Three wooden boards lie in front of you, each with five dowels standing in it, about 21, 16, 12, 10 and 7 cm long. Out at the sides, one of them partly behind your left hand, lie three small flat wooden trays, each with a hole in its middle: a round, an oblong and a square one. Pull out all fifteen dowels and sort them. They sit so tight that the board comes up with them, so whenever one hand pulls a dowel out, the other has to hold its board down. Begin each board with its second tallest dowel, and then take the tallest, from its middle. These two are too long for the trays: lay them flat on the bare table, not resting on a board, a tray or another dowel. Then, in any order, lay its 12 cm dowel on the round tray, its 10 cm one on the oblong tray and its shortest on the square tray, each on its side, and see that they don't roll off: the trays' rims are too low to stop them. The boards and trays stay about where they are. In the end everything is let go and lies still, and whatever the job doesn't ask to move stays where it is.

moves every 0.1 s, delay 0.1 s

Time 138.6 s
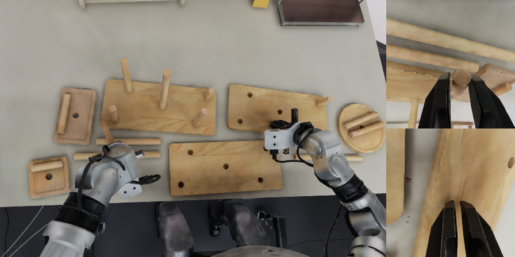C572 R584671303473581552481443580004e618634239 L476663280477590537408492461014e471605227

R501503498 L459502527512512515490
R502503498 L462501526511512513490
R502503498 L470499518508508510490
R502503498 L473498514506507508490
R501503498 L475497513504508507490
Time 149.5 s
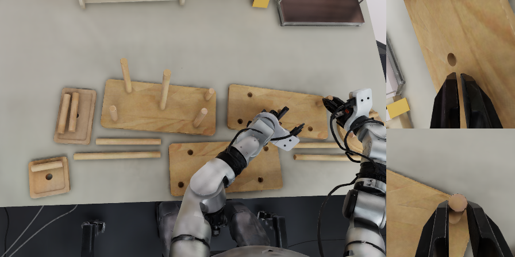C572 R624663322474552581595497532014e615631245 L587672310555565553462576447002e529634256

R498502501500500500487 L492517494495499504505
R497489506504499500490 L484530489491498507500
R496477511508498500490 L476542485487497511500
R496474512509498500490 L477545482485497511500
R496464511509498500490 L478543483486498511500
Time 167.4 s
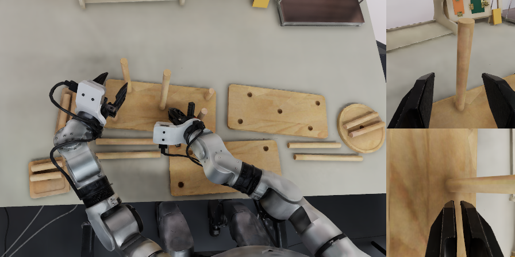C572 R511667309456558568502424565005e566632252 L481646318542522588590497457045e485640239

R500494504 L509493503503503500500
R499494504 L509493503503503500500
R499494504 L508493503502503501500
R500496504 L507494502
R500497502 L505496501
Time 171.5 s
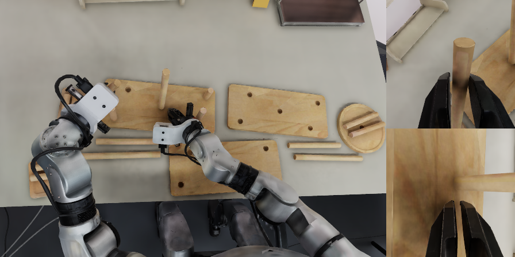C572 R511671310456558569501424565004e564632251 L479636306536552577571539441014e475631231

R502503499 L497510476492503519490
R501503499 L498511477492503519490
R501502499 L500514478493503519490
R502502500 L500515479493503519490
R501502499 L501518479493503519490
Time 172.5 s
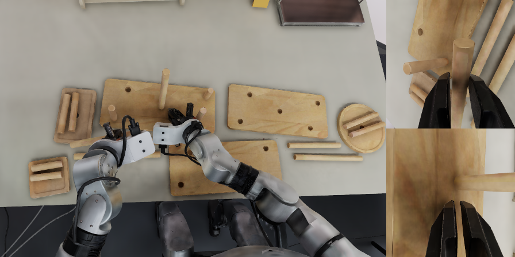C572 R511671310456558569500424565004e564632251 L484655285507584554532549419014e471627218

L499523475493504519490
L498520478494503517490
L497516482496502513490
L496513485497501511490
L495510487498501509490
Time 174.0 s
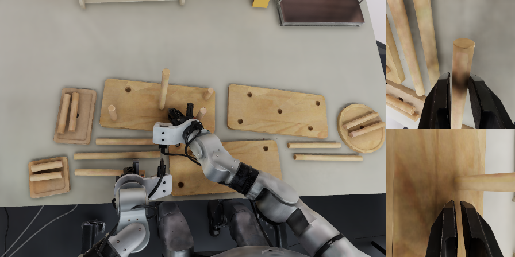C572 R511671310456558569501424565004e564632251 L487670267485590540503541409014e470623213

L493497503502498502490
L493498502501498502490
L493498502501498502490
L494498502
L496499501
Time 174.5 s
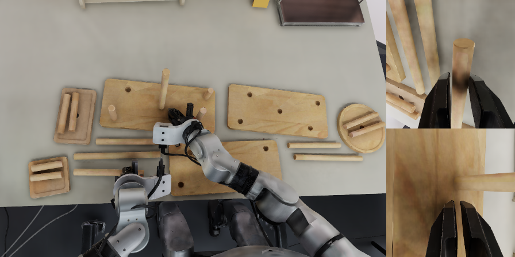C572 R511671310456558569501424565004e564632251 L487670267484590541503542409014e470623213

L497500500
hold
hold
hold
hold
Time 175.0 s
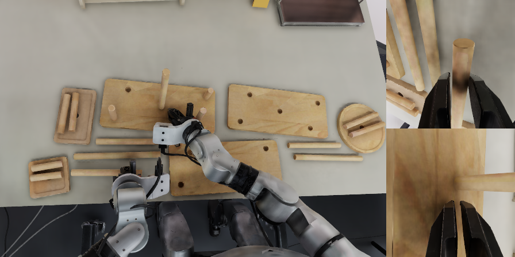C572 R511671310456558569501424564004e564632251 L486670267483590541504542409014e470623213

L500505503
L500510506
L501513506500500501490
L501514503
L501511501
L500508500
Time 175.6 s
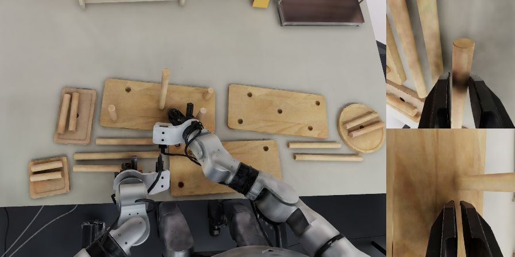C572 R511671310456558569500424564004e564632251 L486673270482589542503543410014e470625215

L501504500499501500514
L501503500
L502501500
L501501498499500500495
R499496501501499500500 L501498497499499500494
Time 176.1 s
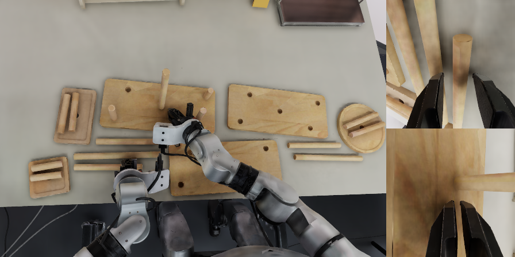C572 R511671310456558569500424564004e564632251 L486674270481589542502543410026e470626215

R497492502502499501500 L501495498
R496484501 L502488494500500499500
R498476502 L502483490
R494468500502502505540 L505486491500502497500
R490462499503504508540 L509490498502504497500e500501492
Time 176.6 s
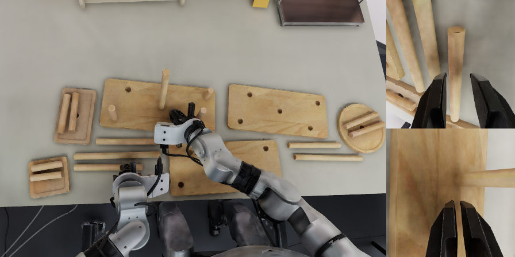C572 R512669309457561567500426567012e566632252 L485670267481589541502542409021e470623213

R492453499500507512527 L511491503503506497500e501505494
R494447499498508515508 L511490506504508498500
R494458500500505512500 L508493504503506499500
R500460504498503514500 L505494510503504498486
R504457508496502517500 L503494517504503497486
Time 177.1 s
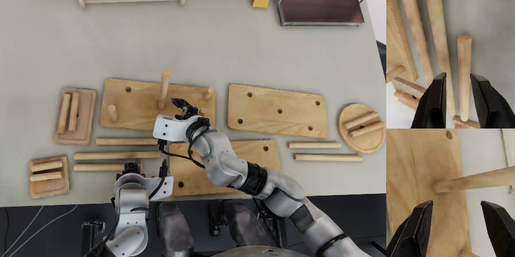C572 R511656307455559567516432571046e568630253 L488666269486588546496546411018e470623212

R504452511495499520500 L500494525505502496494
R502453512496496522500 L499496528505500495500
R498460508497495523500 L499499528505500494500
R494465504497495523500 L501502524504500494500
R493469502497495523500 L502503523503501494500
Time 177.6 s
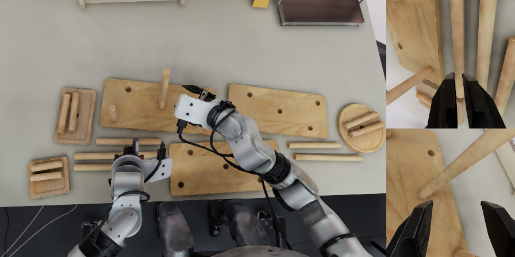C572 R515645310439554558531449580046e575629256 L488663281492583555498555417005e470626216

R495469503497497523500 L503502523504501494500
R496468504497498523500 L504504523504501494500
R497467505498498523500 L505505523504501495500
R498465506498499523500 L505506523503501495500
R498466507497500523500 L506508523503501495500
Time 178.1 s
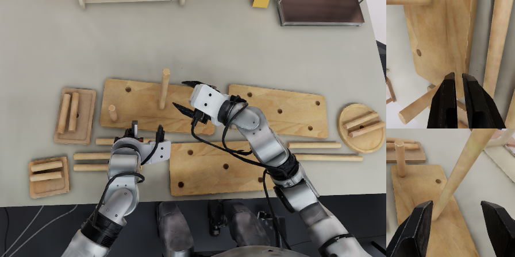C572 R514639310423539550540470586046e577633255 L489663292498579562501562421005e472630222

R496468506497500522500 L506508522503501495500
R494473504497500519500 L507507520503501496500
R493476503498501516500 L506505517502501497500
R494479503499501513500 L507503514502501497500
R494482503500502511500 L506502512502501498500
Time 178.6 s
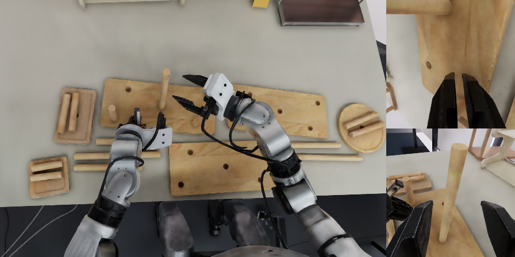C572 R514633311415523547545489588046e577634254 L491666301503576565504565424005e476634228

R495484502501502509500 L506500510502501498500
R495484502502502508500 L506499510
R495484502502501507500 L507499509502501498500
R494484502502501507500 L507499509
R495485502501501507500 L507499508501500498500
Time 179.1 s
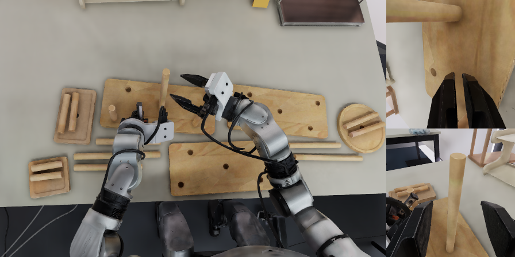C572 R512631311413517547547497588046e575635253 L493667305505575566505566425005e477635231

R496485502502502505500 L506498506
R497486502503502504500 L504498504
R497487502504501502500 L503498502
R497486502504501502500 L503497502
R497485502504501502500 L504497502
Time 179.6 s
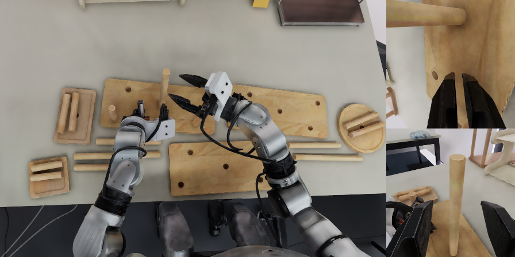C572 R511631311413514547547500588046e575636253 L493668306505575566506566425005e478635232

R498489502503501502500 L504497502
R499492500 L504498502
R499494500 L503499501
R499496500
hold
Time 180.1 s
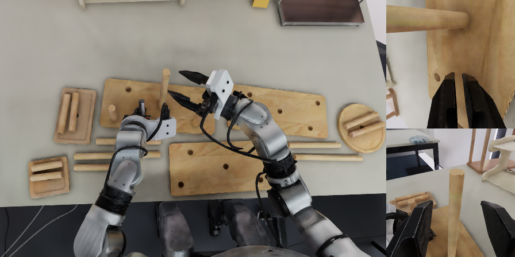C572 R511628311413511548548498588046e574635253 L494667307505574567506567426005e478635233

hold
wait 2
R493502504499500500495 L500506500
R486504508499501501495 L501513500500501499500
R485505509499501501487 L500517499
R489507508500501500489 L499518497498500500500
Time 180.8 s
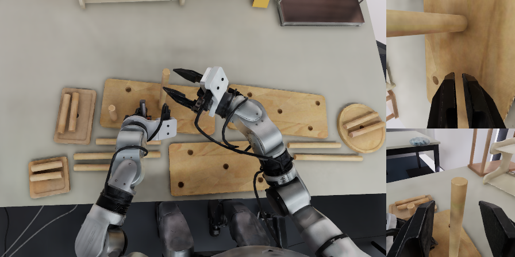C572 R507627312413511548548499588039e572633254 L495669307507574567506567426005e479636233

R494505506500501499486 L499520492495500500500
R497504503500501499491 L499523487492499500500
R499502502500501499474 L498520487492499500500
R500501501501500500477 L498519488493499500500
R500501500501500499486 L500518488493500500500
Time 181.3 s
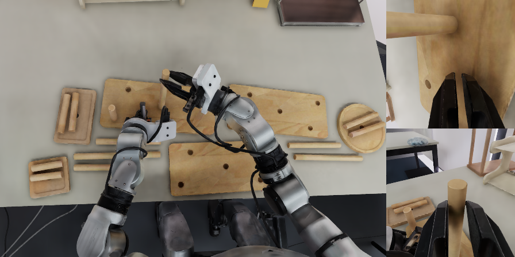C572 R505629314413511549549500587015e570630254 L495672307507574567506567426004e479637232

R500501500500500499487 L499518488493500500500
R500501500500500499487 L499518488493500500500
R497488498504499502490 L499530479488499499500
R495475497507498505490 L499543469482499499500
R495471497508498506490 L500544467481499499500
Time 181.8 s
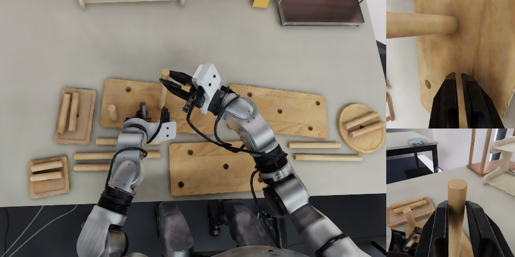C572 R505629314413511549549499587015e570630255 L495672307507574567506567426004e479637232

R495461497507498506490 L501542469481499499500
R496451497507498506490 L501541469482499499500
R495446497508498506490 L501541469482500499500
R495443496509497507490 L501540470482500499500
R512482499501498495490 L501541469482500499500
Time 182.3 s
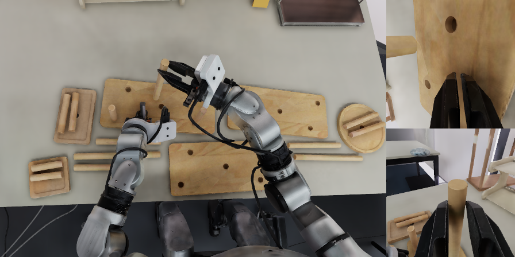C572 R503615313412503547547495588015e570626256 L495672307507574567506567426003e479637232

R528506502497498488490 L501541469482500499500
R537510499498497485490 L501530477487500499500
R536515493497496483490 L501521485491500499500
R532514493497497485490 L500515490493500500500
R532514491498497485490 L500510494496500500500
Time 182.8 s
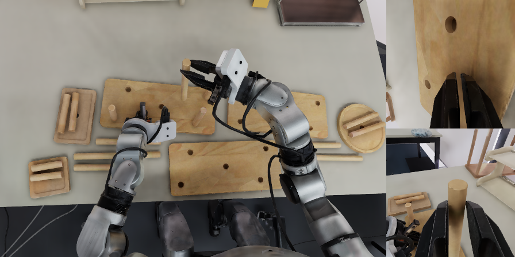C572 R516616313413521544543488590015e577624259 L495672307507574567506567426003e479637232

R534515490497497485490 L499504497498500500500
R533514491498498486490 L499502499500500500500
R533513490498498485490 L498504498
R535514489498498484490 L498504498
R534513491498498486490 L498505497
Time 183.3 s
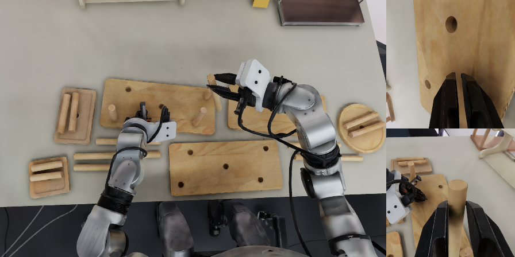C572 R530622309418542540535481592015e588623260 L495672307508574567506567426004e479637232

R533514490498498486490 L498505497
R535514489498498485490 L498505497
R534513490499499486490 L498505497
R533514489498499486490 L498505497
R535515489498500486490 L498505497
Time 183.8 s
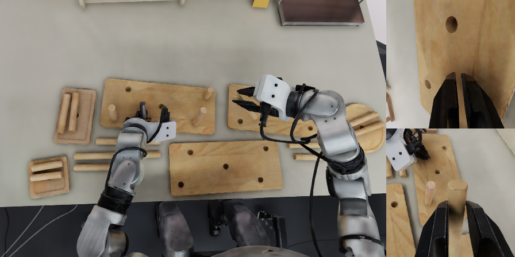C572 R544628303429561535526476594015e600620259 L495672307508574567506567426004e479637232

R534514490499500486490 L498504497
R534515489499500486490 L499504498
R535516488499500486490 L500504498
R535516490499501486490 L499504498
R534516489499501486490 L500503498
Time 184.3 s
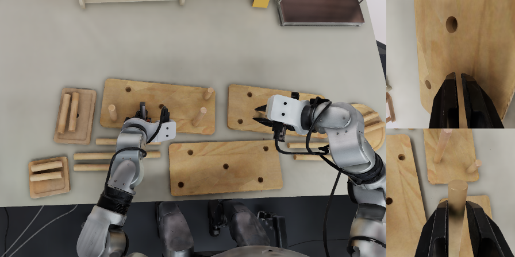C572 R558636297444577531517474595015e609617255 L495672307508573567506567426004e479637232

R535517489499501486490 L500503498
R535517489499502486490 L500503498
R534516488499502486490 L500503498
R534517487499501486490 L500503498
R535518487499502486490 L500503498
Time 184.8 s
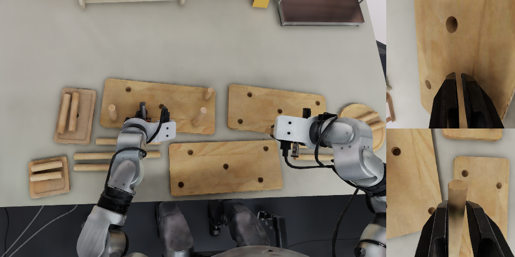C572 R572645289463589527509474596015e617615249 L495672307508573567506567426004e479637232

R534518487499502486490 L500503498
R534518486499502486490 L500503498
R534519486499502486490 L500503498
R524512492500502490490 L500503498
R523513494501502491490 L500503498
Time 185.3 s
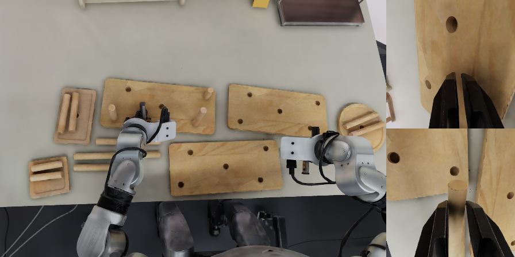C572 R585654281483596522503478598015e623613243 L495672307508573567506567426004e479637232

R527518492500502489490 L500503498
R531521489499503488490e508496488 L499503498
R523514493500502490490 L500503498
R520513493500502492490 L500504498
R517512495500502494490 L500504498
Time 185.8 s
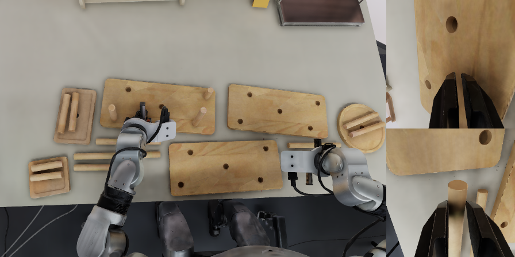C572 R594663275497598518498482598015e625612239 L495672307508573567506567426004e479637232

R518510497501503494490 L499503498
R516508498501503494490 L500503498
R514506499502502495490 L500503498
R514505499502503496490 L500503498
R513503500502503496490 L500503498
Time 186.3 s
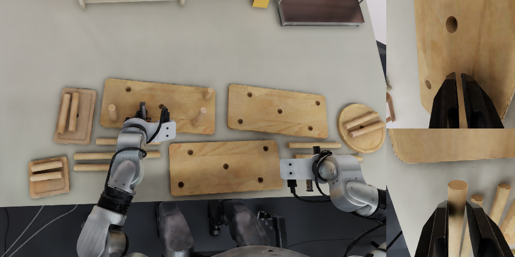C572 R598667271504599516496484599015e626613238 L495672307508573567506567426004e479637232

R511503501502502496490 L500503498
R512503501502502496490 L500503498
R512503501502502497490 L500503498
R510501502502503498490 L500503498
R507500504502503498490 L500503498
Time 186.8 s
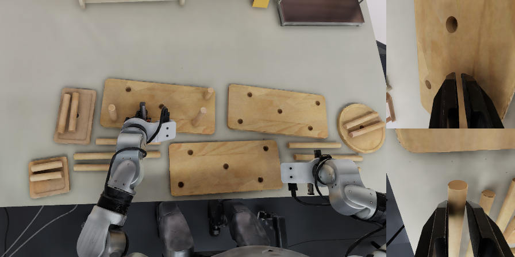C572 R600670269507599515496485599015e627613237 L495672307508573567506567426004e479637232

R506499505502503499490 L500503498
R505498505502502499490 L500503498
R506498505502502499490 L499503498
R506498505502503499490 L499504498
R505498504502503499490 L500503498
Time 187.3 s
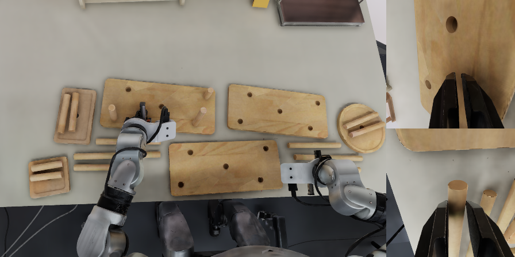C572 R601670269508598516496485599015e627613237 L495672307508573567506567426004e479637232

R504499502 L500503498
R502499501 L500503498
L500503498
L500503498
L500503498
L500503498
R501506502 L500503498
R501511503 L500503498
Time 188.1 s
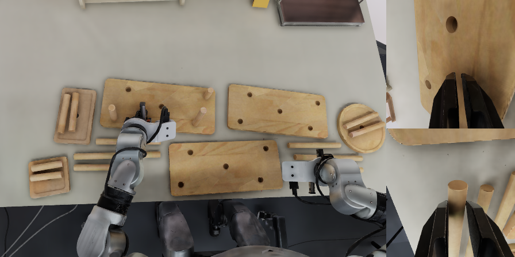C572 R602670270509598517498483599015e627613236 L495672307508573567506567426004e479637232

R500514503 L500503498
R499514501500498499490 L500503498
R499510500 L499503498
R499507500 L500503498
R498504499499499500514 L500503498
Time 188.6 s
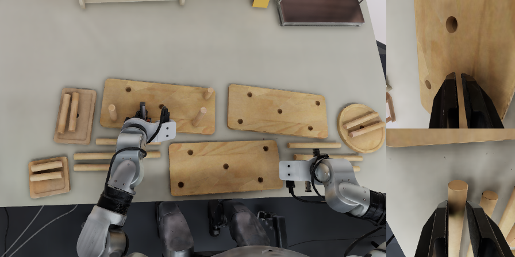C572 R603674272510598518497482598015e626616237 L495672307508573567506567426004e479637232

R498503499 L500503498
R498502498499499501505 L500503498
R498501499499499501495 L500503498
R498497499 L500499499499500501500
R499494499 L500495501501500501500
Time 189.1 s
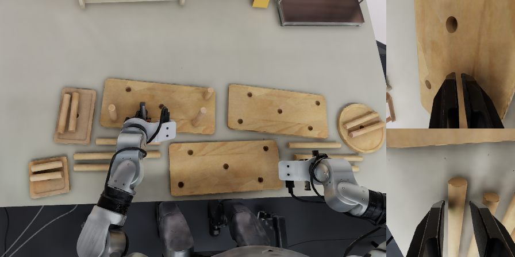C572 R602675271510598517497483598023e626616237 L495672307508573567506567426004e479637232

R499486497 L499487501
R499480495500500501500 L500479501
R485480503500500507500 L503478502502501499500
R472483510499500513500 L506478505504502497500
R475490510499500512500 L507482506505502497500
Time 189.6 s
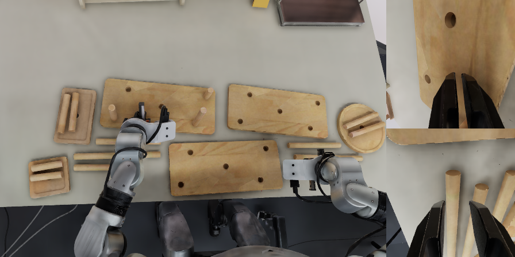C572 R600668272506598517498483598022e626613237 L494670305507576564506564424004e478636232

R475490512499501512500 L507483505505503497500
R470489515499500514500 L508483505505504496500
R469489516499500515500 L508485504505504496500
R469490516499501515524 L508486503505503496500
R466491518499501516524 L509486503505503497500
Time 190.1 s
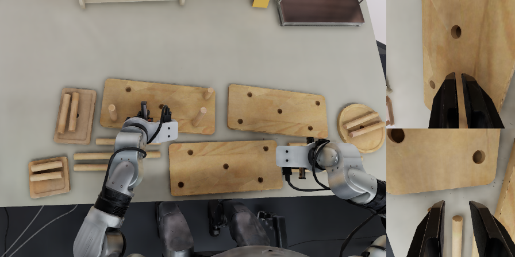C572 R588664278486598516502484599028e623616242 L497668305513575565507565424004e478636232

R468492517500501515513 L509486504505503497500
R469491517500502515500 L509487504505503496500
R466489518500502516500 L510489503504504496500
R467489517500501515500 L510489503504504496500
R467487517500501515500 L510489502504504496500
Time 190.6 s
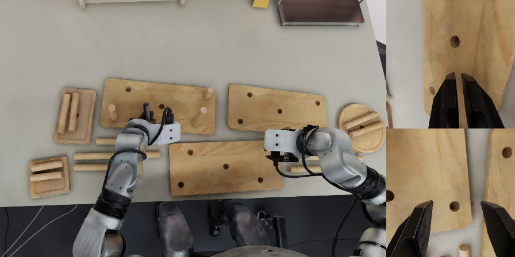C572 R573661285465592515507487599045e617621247 L500667304518574565507565424004e478636231

R465485517500501516500 L511489502505503496500
R466485515500501515500 L511489503505503496500
R466484515500501515500 L511489503505503496500
R464483515499501516500 L511490502504503496500
R465483514499501516500 L511490502504503496500
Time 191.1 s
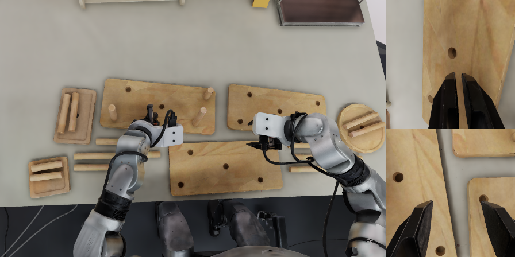C572 R559657292447583516512489599045e610624252 L503667303523573564507565424004e478637230

R465483514499502515500 L511491502504504496500
R464481513500501515500 L511492502504504496500
R466481512500501514500 L511493502504503496500
R477486508500501510500 L508492502504502497500
R480487506500500509500 L507492502504502497500
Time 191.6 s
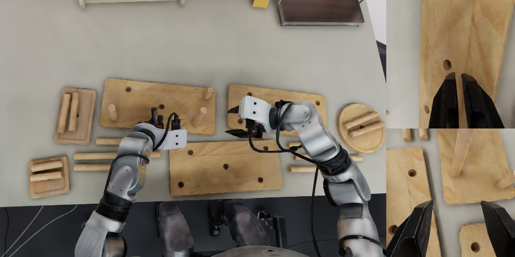C572 R545651298431571516517494598045e601626256 L506668302529572563507564424004e479638229

R480487505501500508500 L507492503504502497500
R480486504501499508500 L507492503504502497500
R483488503501499507500 L506492503504501498500
R485489502500499506500 L505492503504501498500
R486489501500499505500 L505491504504501498500
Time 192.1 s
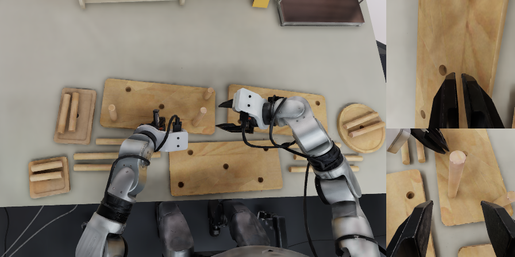C572 R539649300425564517519497598045e597627257 L508669301531571563507564424004e479639229

R487489501501499505500 L505491504504501498500
R487490501501499505500 L505492504504502498500
R487490500501498505500 L505492503504502498500
R489491500501498504500 L504492503504501498500
R491492499501498503500 L504492504503501499500
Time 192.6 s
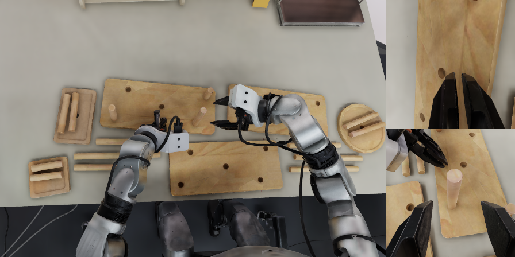C572 R535647301422561517520498598045e594627258 L508669300533571563507564424004e479639229

R493493499501498502500 L504490505504501499500
R494493498501498502500 L503490505504501499500
R494493498502498502500 L503491504503501499500
R494493497502498502500 L503492504503501499500
R494493497501498502500 L502493503
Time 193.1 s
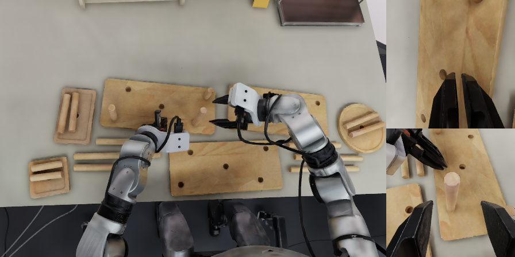C572 R535647302422560518521498598045e594627258 L509668301533570564507565425004e479639229

R495495497 L500496502
R497497499 L500498501
R498498499
hold
hold
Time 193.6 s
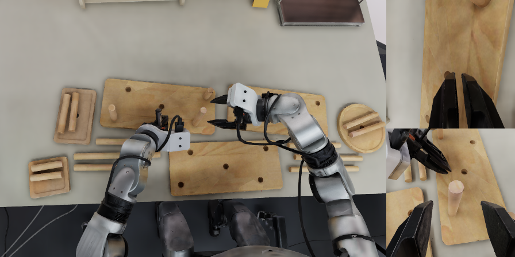C572 R533645301421559517519498598045e593626258 L510667301534568565507566426004e479639229

hold
R493505501500500500495 L499506500
R486510502500499501495 L500513500
R486512504501500500487 L500518498
R491511505501501499489 L500521495497500500500
R495508504501501499486 L498523491494499501500
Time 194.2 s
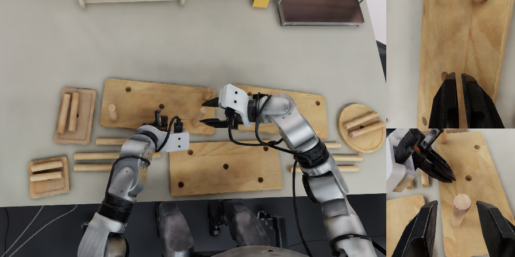C572 R528647301419557515518499598034e590627259 L509670302534568565508567426004e479640229

R497506502500501499491 L497526487491499502500
R500504502500500499474 L498520488492500502500
R501503501500500499477 L498519489493500502500
R501503499500500499486 L499519489493500502500
R501503499500500499486 L499518489493500502500
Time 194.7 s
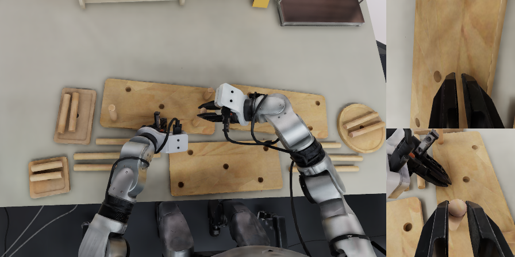C572 R527648302419557517519498598015e589627259 L509672301534568565509566426004e480640228

R501503499500500499486 L499518489493500502500
R497495499502498501490 L496530480487499502500
R494487500504497503490 L494542471482499503500
R493484500504497504490 L493546469480498503500
R493474500504497504490 L495543470481499503500
